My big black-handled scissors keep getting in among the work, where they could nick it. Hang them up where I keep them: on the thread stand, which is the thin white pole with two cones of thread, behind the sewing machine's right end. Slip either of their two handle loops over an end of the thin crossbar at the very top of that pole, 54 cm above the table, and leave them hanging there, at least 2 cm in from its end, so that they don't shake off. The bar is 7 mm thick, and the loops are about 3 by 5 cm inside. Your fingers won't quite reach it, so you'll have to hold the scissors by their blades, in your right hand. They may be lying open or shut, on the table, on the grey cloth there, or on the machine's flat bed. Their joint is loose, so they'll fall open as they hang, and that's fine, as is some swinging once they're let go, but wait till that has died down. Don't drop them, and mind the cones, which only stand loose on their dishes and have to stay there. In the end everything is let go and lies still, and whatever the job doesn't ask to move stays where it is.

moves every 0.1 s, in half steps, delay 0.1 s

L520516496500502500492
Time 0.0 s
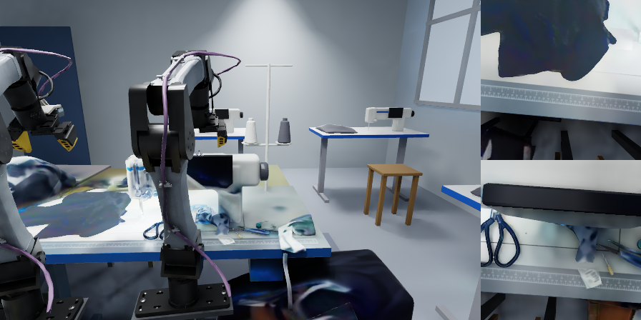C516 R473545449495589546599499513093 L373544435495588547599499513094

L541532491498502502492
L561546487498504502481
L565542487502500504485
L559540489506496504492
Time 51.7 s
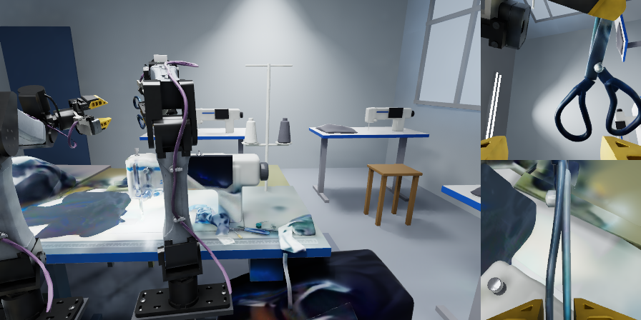C516 R431533482459561568580487559012 L400520469576486563497597524045

R536458547533504519490 L503502514494512502505
R550460554535508519490 L503498516496512502500
R541460541529506516490 L501502514496510502500
R537454541531506517490 L501504514494510500506
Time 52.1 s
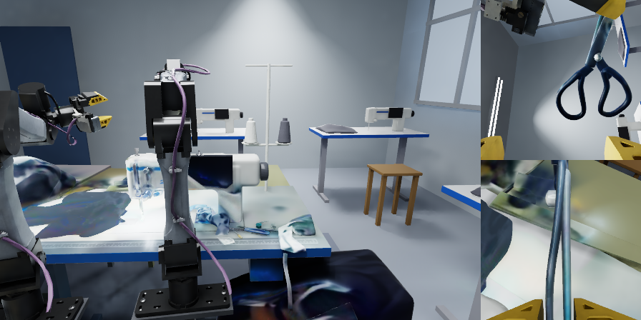C516 R441532491462551577585486551012 L401518470578486560498597525050

R538452545533506519490 L501504516492512499506
R552456552535508519490 L503500516494512500500
R543460542529508516490 L501502514494510502500
R541460543529508518490 L503504514494510502506
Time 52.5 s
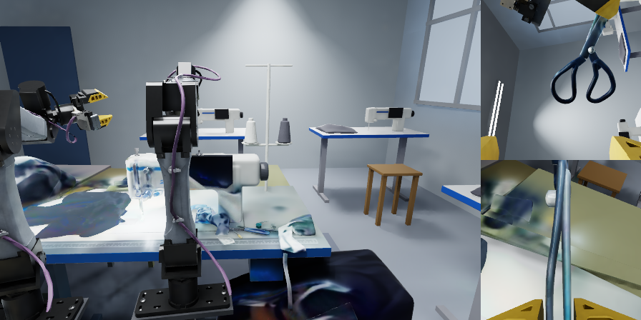C516 R450529497465540585588484544012 L401516470580486558499597525055

R540464549528508520490 L501504516494512502506
R551470560530510523490 L501504518492512499500
R544480552523508518490 L499510518492510499500
R543490558523508518490 L501508516492510499500
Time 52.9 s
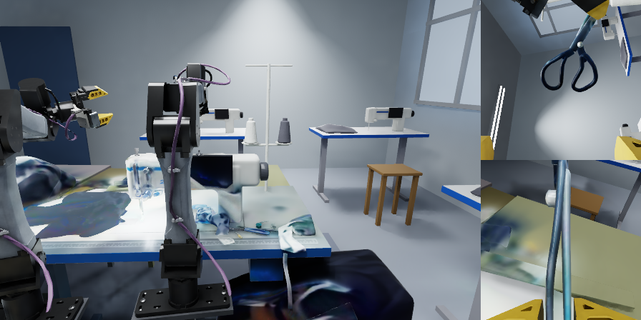C516 R458524504469527591592484535012 L401515471582486556499597525060

R545494560523508518490 L503504516492512501500
R557494569526510520490 L501502516494512502500
R546496554521508518490 L501506516492510501500
R546494554521508518490 L501510516492510501500
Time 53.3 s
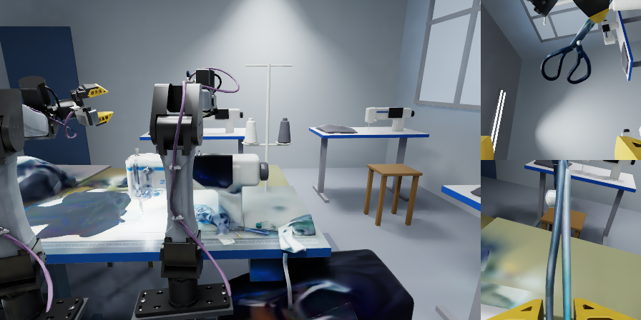C516 R466524512475516595595486528012 L401513471583486554499597526060

R550488554525510518490 L501510518492510501500
R561484563529512518490 L500510520490512501500
R552488550523510516490 L501512518490510499500
R554484551523510516490 L501512518490510501500
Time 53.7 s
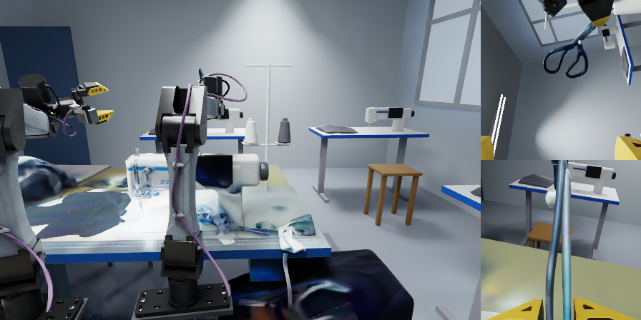C516 R473525518479508597597488522012 L401513471584487552499597525060

R556470553529512516490 L501510516492510501500
R562462555531514517490 L501508518492510501500
R564462553531514517490 L501512518490510501500
R557460543529514514490 L501514518490510501500
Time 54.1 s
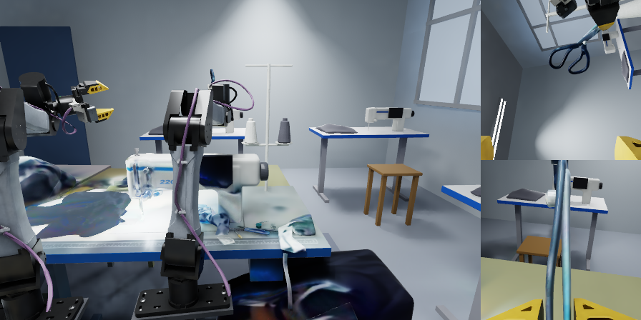C516 R481526526484499599599493516012 L402511472586488550499597525060

R549458536527512514490 L501514518490510499500
R542460530523512512490 L501514518490510499500
R538466525521510510490 L501516518490508499500
R534474521517510509490 L501514516492508501500
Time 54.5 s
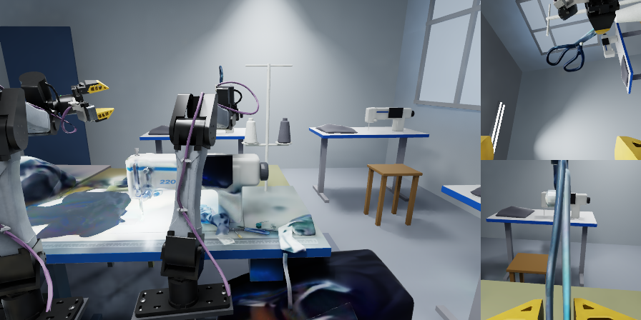C516 R485523530488492599599495511012 L402511472587488548500597525060

R532480521515508509490 L501512516492506501500
R532484521513508509490 L501512518492506501500
R531484519513508509490 L501516516492506499500
R531486519513508507490 L501516512492504499500
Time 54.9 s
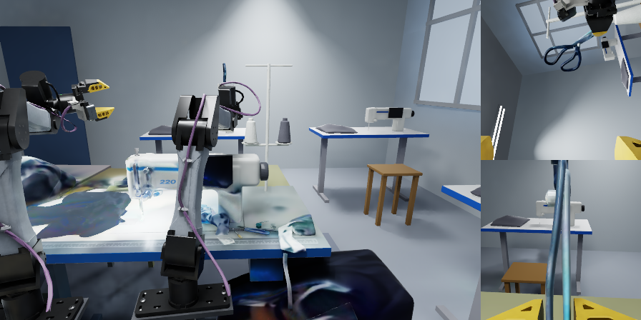C516 R488522533491488599600497509012 L402511473588489546499597525060

R531484519513508507490 L503512508492504499500
R527484516511506507490 L503506506494504500500
R521486512509506507490 L502506506
R517488507509504507490 L500508506
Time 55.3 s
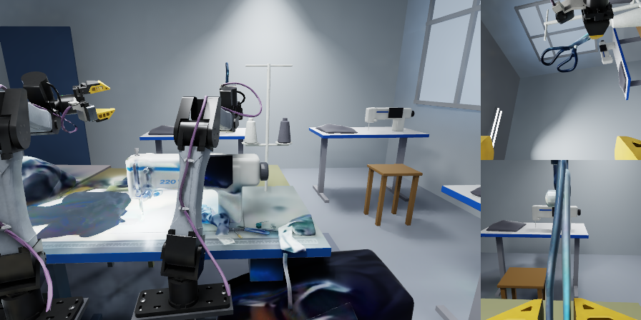C516 R490522534492486599600497507012 L402511474589490545499597524060

R517488507509504507490 L500506504
R515490507508504505490
R515492509508504505490
R513494507506504504490
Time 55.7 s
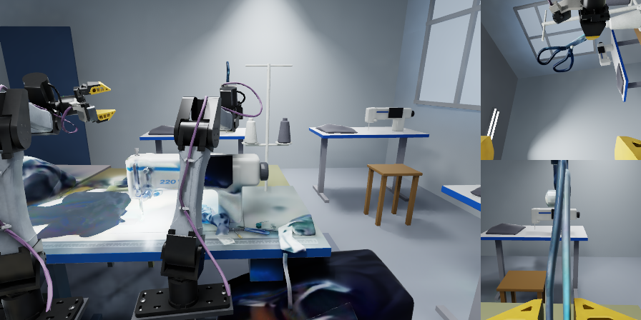C516 R490521534493484599600498507012 L402512474589490545500598522060

R512496505504502504490
R506496502
R502496500
hold
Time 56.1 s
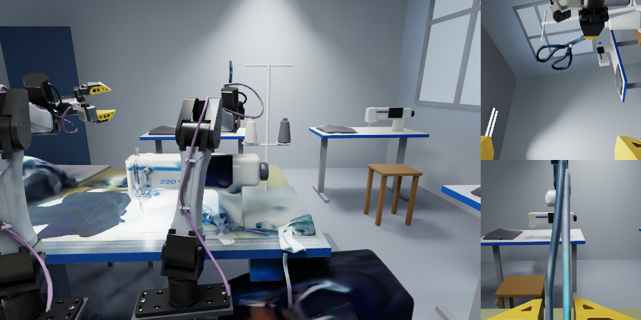C516 R492520535495482598600500505012 L402513474589490545500598521060

hold
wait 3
R504500498
R508500495500502500490
R517498489500504498490
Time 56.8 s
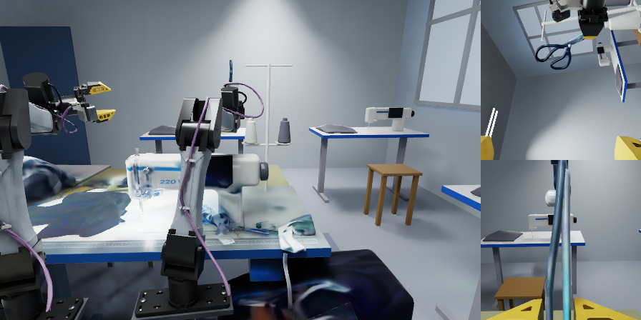C516 R492520535495482598600500505012 L402512474589490545500598521060

R525496486
R529496484500506498490
R529494484500506498490
R525494486
